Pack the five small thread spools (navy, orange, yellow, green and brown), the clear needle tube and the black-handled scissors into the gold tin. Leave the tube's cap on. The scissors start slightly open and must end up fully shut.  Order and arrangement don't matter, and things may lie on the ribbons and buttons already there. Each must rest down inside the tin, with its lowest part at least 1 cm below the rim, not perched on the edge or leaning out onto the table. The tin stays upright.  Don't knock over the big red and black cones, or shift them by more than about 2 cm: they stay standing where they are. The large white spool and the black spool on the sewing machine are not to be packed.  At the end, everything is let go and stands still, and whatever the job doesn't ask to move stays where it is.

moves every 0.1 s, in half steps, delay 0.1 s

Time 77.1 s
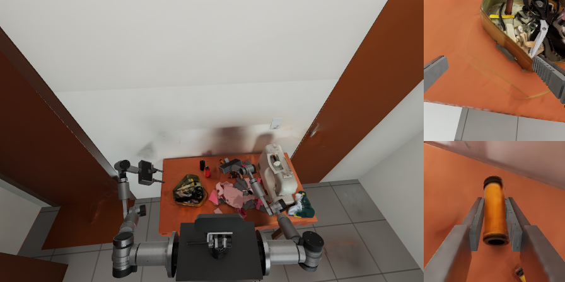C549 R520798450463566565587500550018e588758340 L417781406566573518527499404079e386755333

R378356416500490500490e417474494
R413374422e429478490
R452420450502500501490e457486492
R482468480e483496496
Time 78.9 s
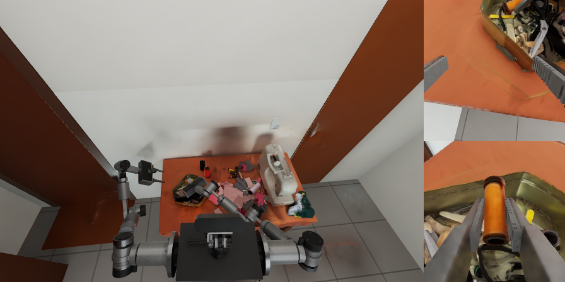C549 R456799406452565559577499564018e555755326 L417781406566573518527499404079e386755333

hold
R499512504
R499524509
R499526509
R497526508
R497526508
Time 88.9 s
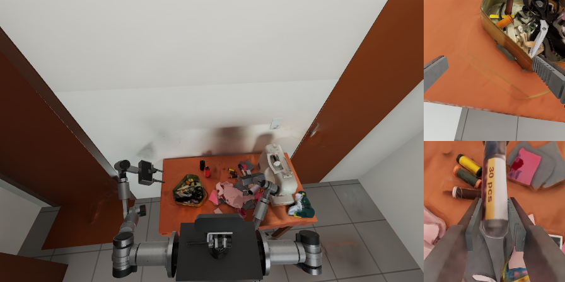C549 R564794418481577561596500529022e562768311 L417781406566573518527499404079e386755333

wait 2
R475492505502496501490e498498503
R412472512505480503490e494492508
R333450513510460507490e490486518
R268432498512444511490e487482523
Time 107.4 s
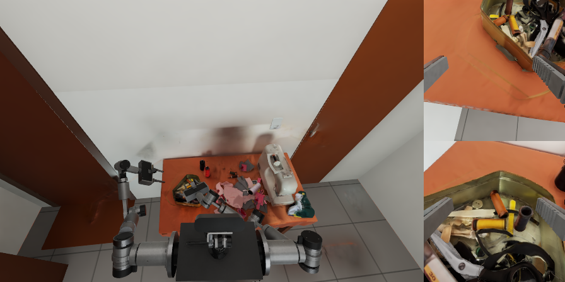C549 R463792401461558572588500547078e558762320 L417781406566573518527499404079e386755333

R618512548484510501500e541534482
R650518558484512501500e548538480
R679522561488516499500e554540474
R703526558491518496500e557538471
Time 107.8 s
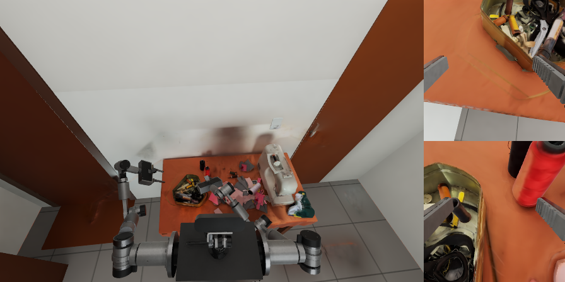C549 R487794410465565568591505541078e566769317 L417781406566573518527499404079e386755333

R713528548495518494500e557534471
R710528534496516492500e555530470
R689524519497514491500e545524473
R647516509498512492500e535516481
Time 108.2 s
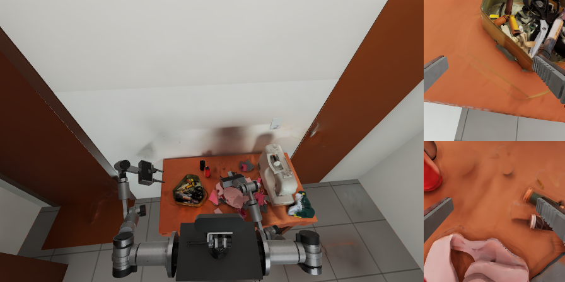C549 R535799421478570568596502529078e579776311 L417781406566573518527499404079e386755333

R588510503499508494500e521510488
R533504498e508504496
R506502499
hold
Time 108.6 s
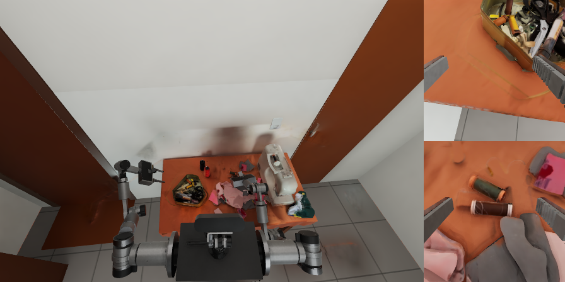C549 R551801422484571569597499524078e583778308 L417781406566573518527499404079e386755333

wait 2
R498510506499500502506
R496520512499500502506
R494524515
R493524514
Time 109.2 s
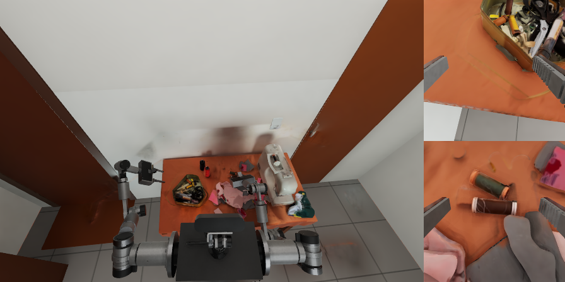C549 R550805423483572568597500525084e583778308 L417781406566573518527499404079e386755333

R494522513500498500500
R495522514
R494524515
R496516509
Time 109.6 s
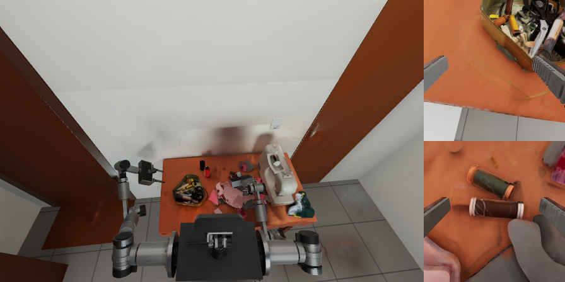C549 R549810426483572567597500525084e583778309 L417781406566573518527499404079e386755333

R499518504
R499524502
R500528500
R500520500
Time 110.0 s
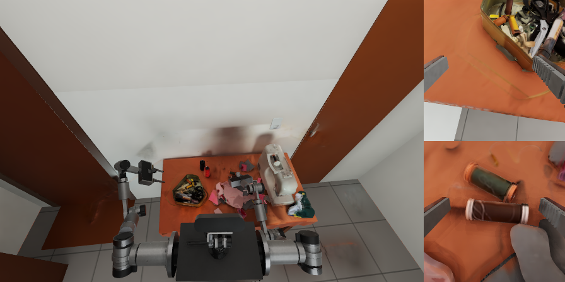C549 R548813427482571568597500525084e584778309 L417781406566573518527499404079e386755333

R501514498
R500506500500500500460
R500502500500500500460
R500500500500500500469
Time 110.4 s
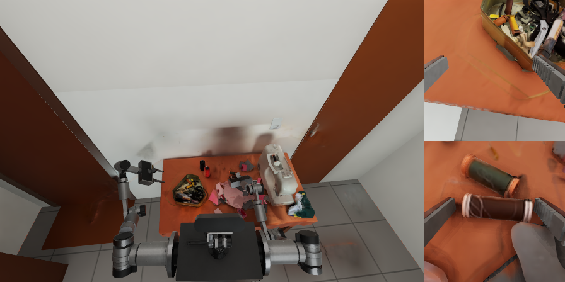C549 R548816427482571568597500525067e584778309 L417781406566573518527499404079e386755333

R500500500500500500482
R500500500500500500486
R500500500500500500486
R500500500500500500486
R500488500
R500476500
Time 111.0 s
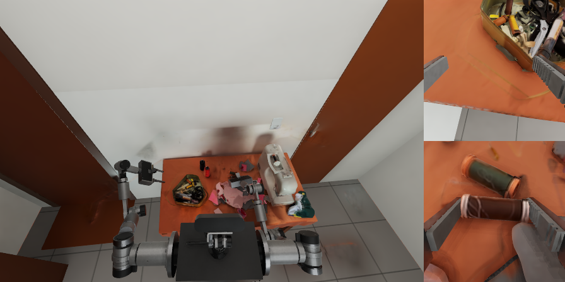C549 R548815427482571568597500525057e584778309 L417781406566573518527499404079e386755333

R500472500
R500476500
R502478494
R503478485
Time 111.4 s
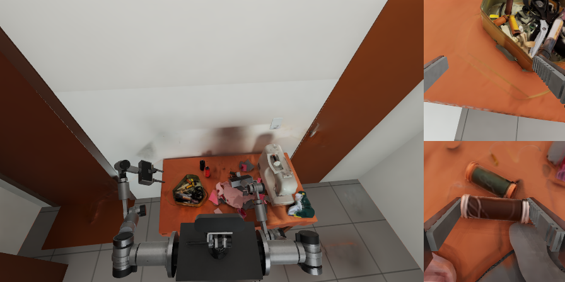C549 R549811426482572568597500525057e584778309 L417781406566573518527499404079e386755333

R505478482
R504478483
R505480482
R505478482
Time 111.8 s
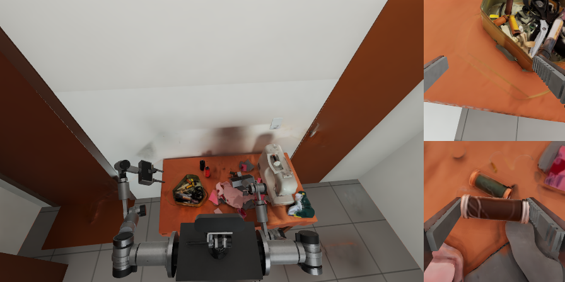C549 R550806424482571568597500525057e584778308 L417781406566573518527499404079e386755333

R502484487
R502486487
R504482483
R505478482
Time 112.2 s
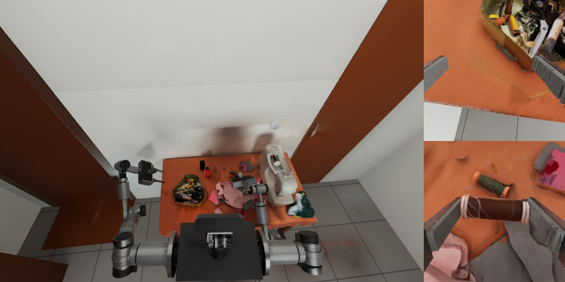C549 R550802421482571568597500525057e584779307 L417781406566573518527499404079e386755333

R505478482
R505480482
R505480482
R502484487
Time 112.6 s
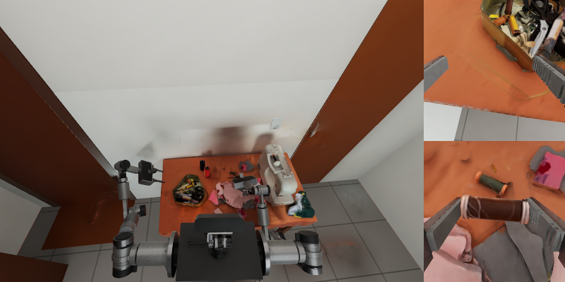C549 R551797417482571568597500525057e583779306 L417781406566573518527499404079e386755333

R501494496
hold
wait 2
R484496501502496501490e501498503
R442486506504488505490e494496513
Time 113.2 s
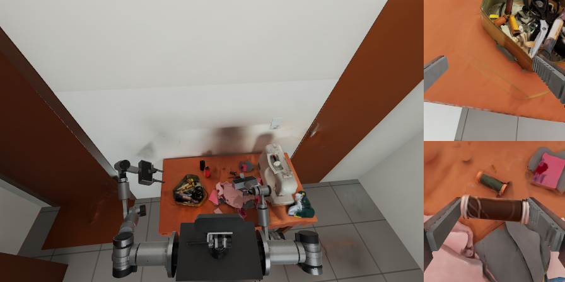C549 R551796415482571568597500526057e583779306 L417781406566573518527499404079e386755333

R386474511507480507490e487490525
R337464507510472510490e481484535
R305460497512466511490e479480541
R288462480511464512490e475474546
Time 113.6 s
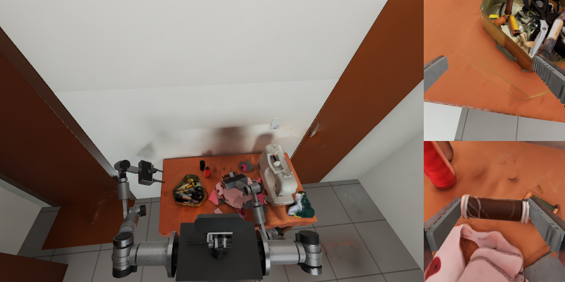C549 R530793416470567568592503538057e581777309 L417781406566573518527499404079e386755333

R288468462510462510490e475470551
R298480450510462507490e474466552
R322496445508466503490e475462551
R352510446507472500490e477462547
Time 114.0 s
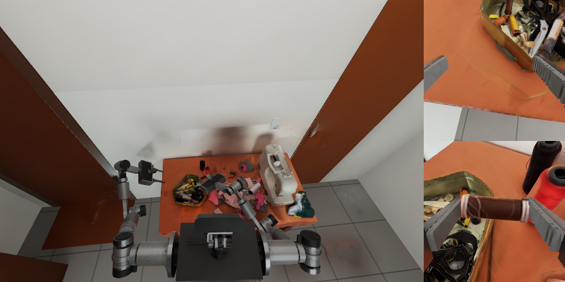C549 R486787409447559561578505562057e576771320 L417781406566573518527499404079e386755333

R384520454507476497490e479462544
R415526465505482496490e481464538
R440526481503488495490e484468530
R462522491503492495490e487476523
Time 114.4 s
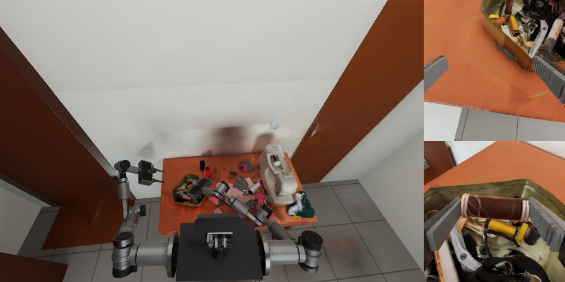C549 R459792399438558553565501576057e571763329 L417781406566573518527499404079e386755333

R481510496e494486513
R494504498e499496504
hold
hold
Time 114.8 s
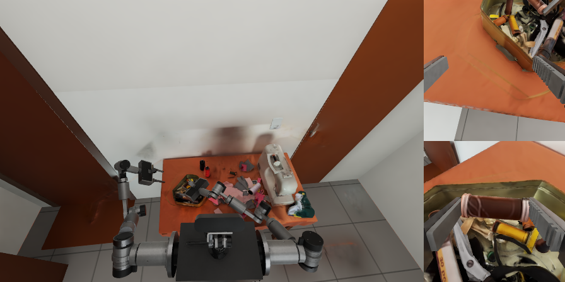C549 R455794398437558552563499577057e570760332 L417781406566573518527499404079e386755333

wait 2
R492508504
R486516510
R483520510
R483520510e477500484
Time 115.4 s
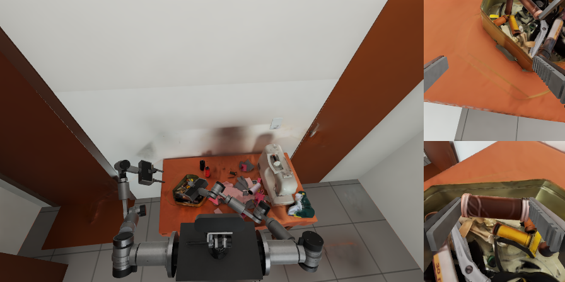C549 R454796399438558552564499577057e568759332 L417781406566573518527499404079e386755333

R483520510e475500483
R489512505
R489512505
R486518510500498500490
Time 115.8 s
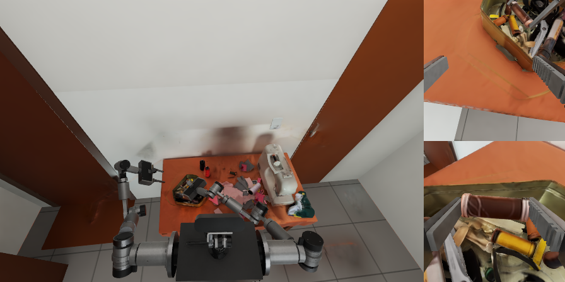C549 R451799402438558552564499577057e564759330 L417781406566573518527499404079e386755333

R483520510
R483518510
R483518510
R491510506
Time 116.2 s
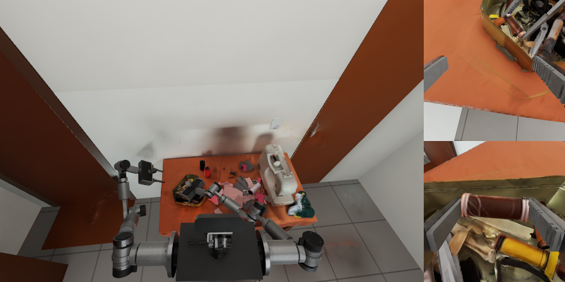C549 R448804403437558551563499578057e560756329 L417781406566573518527499404079e386755333

R497514501e487502486
R498524499e490506483
R499532497
R500520500
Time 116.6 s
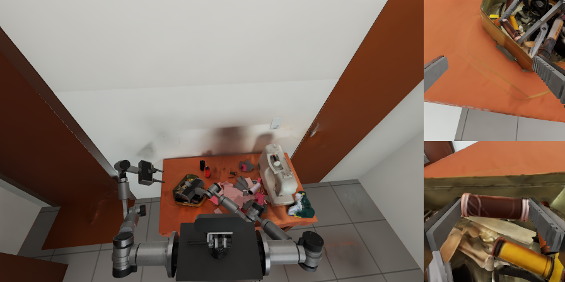C549 R447807405437558552563499578057e557755328 L417781406566573518527499404079e386755333

R500512500
R500506500500500500514
R500502500500500500511
R498500499500500500506
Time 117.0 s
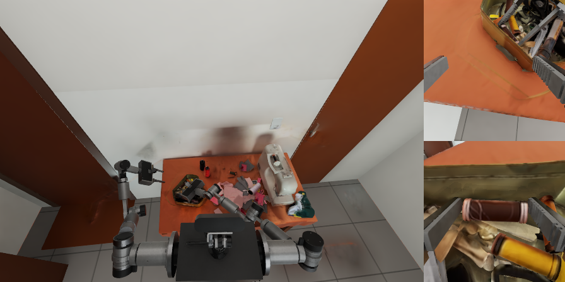C549 R447809405437558552563499578065e557755327 L417781406566573518527499404079e386755333

hold
hold
hold
R500488500
R500476500
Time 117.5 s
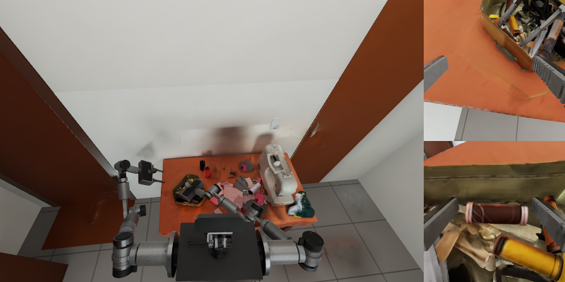C549 R446809404437558552563499578068e557755327 L417781406566573518527499404079e386755333

R500472500
R502476501
R504482498
R508488496
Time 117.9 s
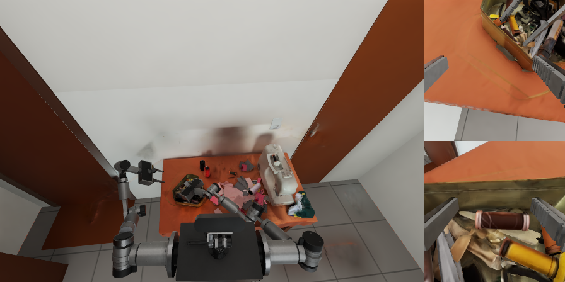C549 R446805403436558551562499578068e557755328 L417781406566573518527499404079e386755333

R512484494500500500514
R514480490500500500514
R514478490500500500506e511518488
R514480490e509516487
